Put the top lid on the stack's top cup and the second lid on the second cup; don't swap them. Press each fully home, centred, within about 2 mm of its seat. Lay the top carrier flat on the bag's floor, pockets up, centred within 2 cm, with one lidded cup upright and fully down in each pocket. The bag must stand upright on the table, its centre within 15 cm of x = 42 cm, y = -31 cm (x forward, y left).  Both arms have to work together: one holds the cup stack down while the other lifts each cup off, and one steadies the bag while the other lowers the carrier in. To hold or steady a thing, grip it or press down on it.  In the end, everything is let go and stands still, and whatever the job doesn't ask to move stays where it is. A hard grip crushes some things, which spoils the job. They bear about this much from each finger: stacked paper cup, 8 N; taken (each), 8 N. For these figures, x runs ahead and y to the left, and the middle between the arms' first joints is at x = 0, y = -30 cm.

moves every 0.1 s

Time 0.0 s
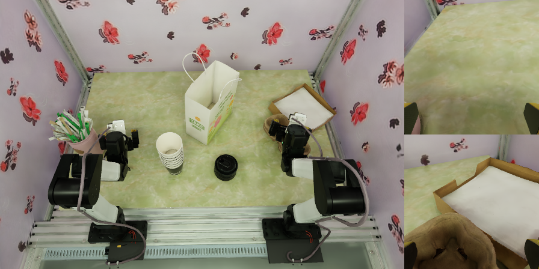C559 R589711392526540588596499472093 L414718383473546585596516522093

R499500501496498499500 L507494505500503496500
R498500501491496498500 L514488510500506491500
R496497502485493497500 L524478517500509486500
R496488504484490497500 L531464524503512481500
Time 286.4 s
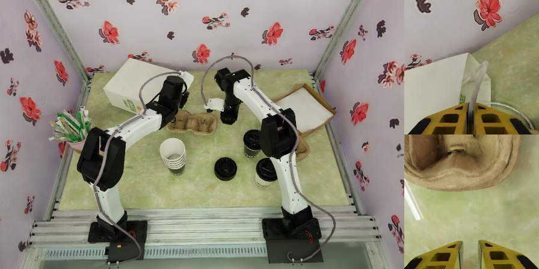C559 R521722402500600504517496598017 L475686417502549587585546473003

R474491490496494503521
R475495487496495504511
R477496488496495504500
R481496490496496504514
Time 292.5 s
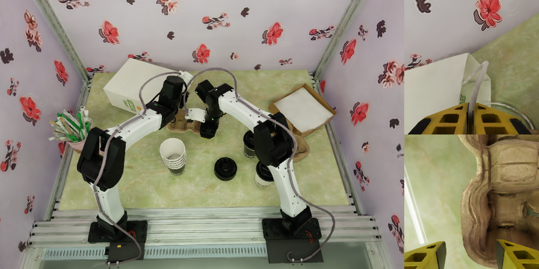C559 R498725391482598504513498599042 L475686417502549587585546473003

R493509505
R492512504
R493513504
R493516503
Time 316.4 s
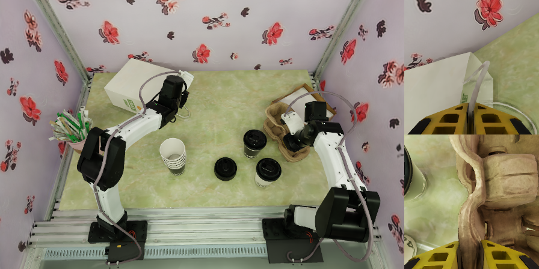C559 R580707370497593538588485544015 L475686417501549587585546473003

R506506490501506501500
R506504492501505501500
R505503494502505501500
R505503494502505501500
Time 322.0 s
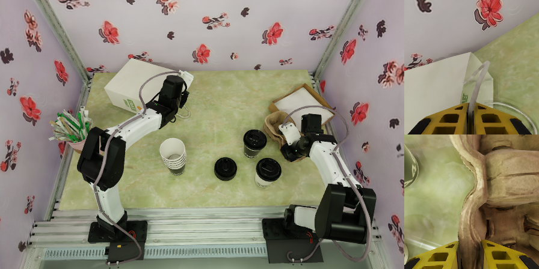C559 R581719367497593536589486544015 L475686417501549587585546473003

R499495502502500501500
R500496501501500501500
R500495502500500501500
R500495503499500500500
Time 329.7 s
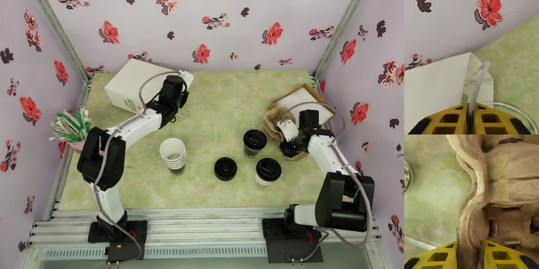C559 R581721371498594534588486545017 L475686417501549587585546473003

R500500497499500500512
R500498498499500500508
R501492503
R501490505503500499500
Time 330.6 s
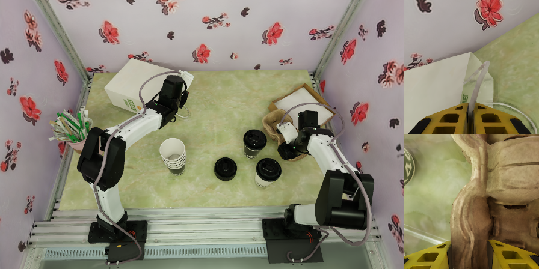C559 R581722369497596530588489546028 L475686417501549587585546473003

R500480493497500500500
R501479491495500499500
R502477493491500499500
R503477494488500498500
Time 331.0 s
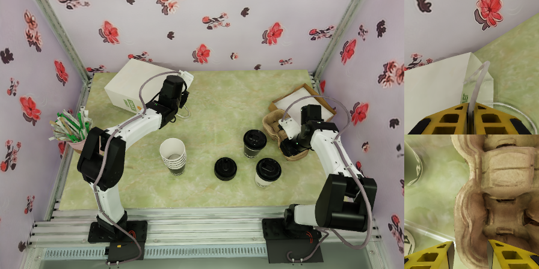C559 R581714369498596527588489546028 L475686417501549587585546473003

R505479502484500497509
R506484507481500497509
R507489510479500497516
R506492511480500496511
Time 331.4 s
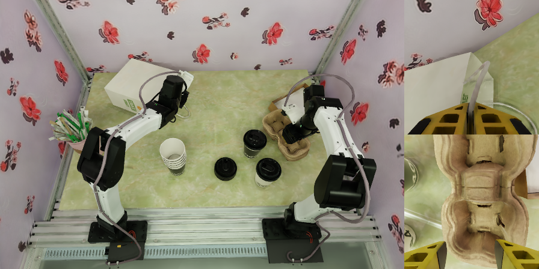C559 R584707375500599517588492546041 L475686417501549587585546473003

R504499510480500497506
R502504507482500497500
R501507503484499498500
R500507500487499498500
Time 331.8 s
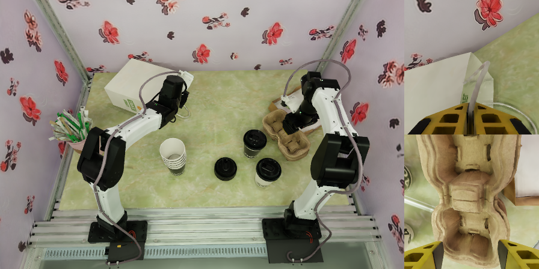C559 R586706382503600504589496546046 L475686417501549587585546473003

R499506500490499499500
R498507501493499499500
R498507502494499499500
R498508503494499499500
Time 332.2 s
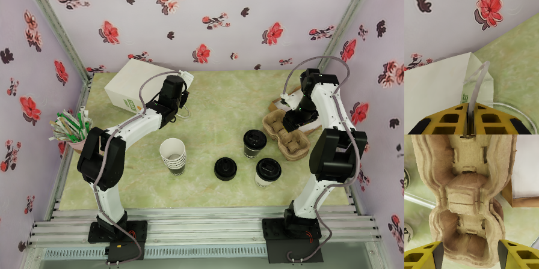C559 R586706385504600500588497546046 L475686417501549587585546473003

R498508505494499499500
R498508504494499499500
R497508500495499499500
R497508497495499500500
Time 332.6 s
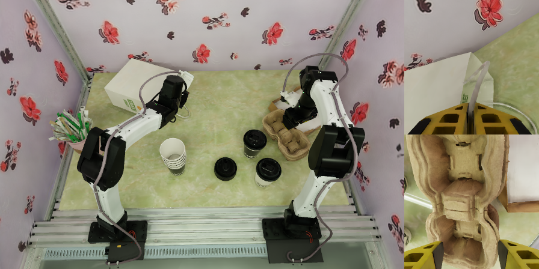C559 R587706387504600500588496547046 L475686417501549587585546473003

R497507496495499500500
R497507496495499500500
R497507496495499500500
R497508496495499500500
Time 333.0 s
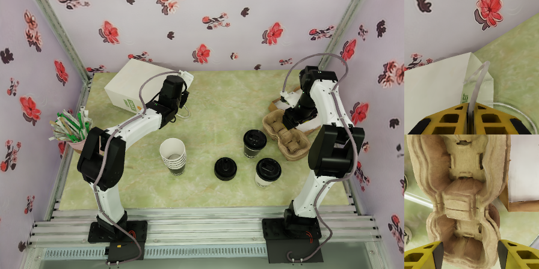C559 R586706387504600498588497547046 L475686417501549587585546473003

R497507497496499500500
R498504498
R499502498
hold
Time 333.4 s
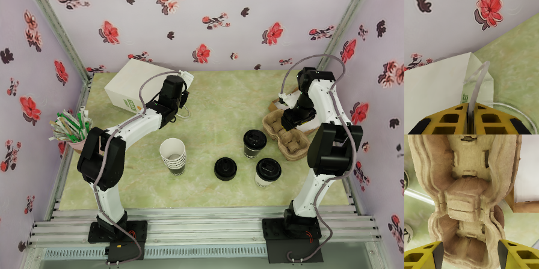C559 R586708386504600496588499547046 L475686417501549587585546473003

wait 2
R504502504503503494500
R508503509506505488500
R505506509507505485500
R502508507507504484500
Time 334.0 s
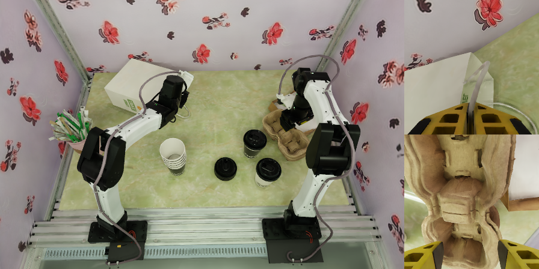C559 R586709387514599496588490546046 L475686417501549587585546473003

R499507505508503485500
R497504506509502486500
R496502506510500489500
R496500507510499492500
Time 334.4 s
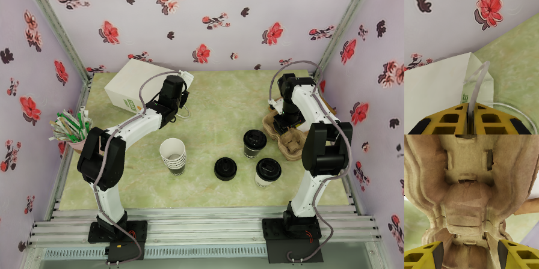C559 R583714386525597496586479547046 L475686417501549587585546473003

R498499506509500495500
R502499506508500497500
R503500505507501498500
R503501503506500498500
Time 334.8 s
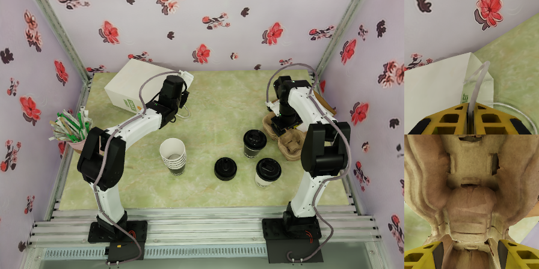C559 R582716386528596498585476548046 L475686417501549587585546473003

R504501502506500499500
R504502501505501499500
R504499501505501499500
R504496503506501499500
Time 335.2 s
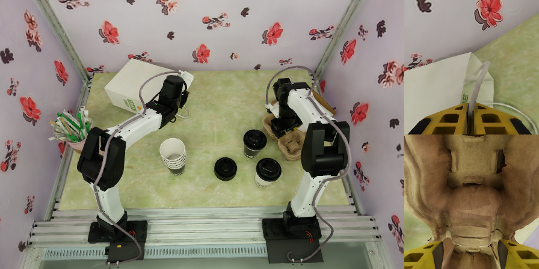C559 R582718385528596497585476548046 L475686417501549587585546473003

R503496503506501499500
R503496503506501499500
R503495503506500499500
R503495503506500499500
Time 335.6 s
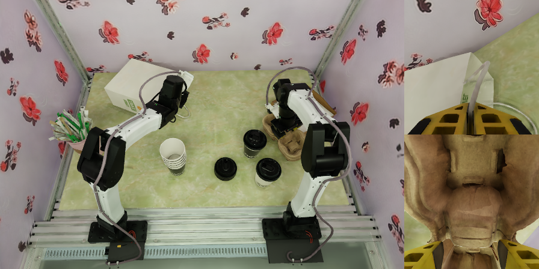C559 R583718385529596498585476547046 L475686417501549587585546473003

R503494504505500499500
R502495504504500500500
R502498503
hold
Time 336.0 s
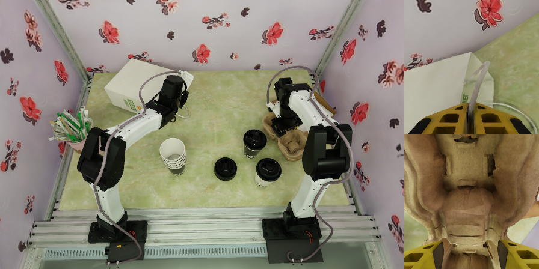C559 R583716386529596502585473546046 L475686417501549587585546473003

hold
hold
hold
R500502502501499500500
R499503505502498500500
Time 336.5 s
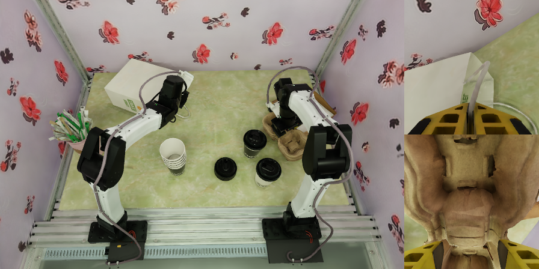C559 R583716386529596502585473546046 L475686417501549587585546473003

R499503506502498500500
R500504505502498500500
R500506503
R500507500
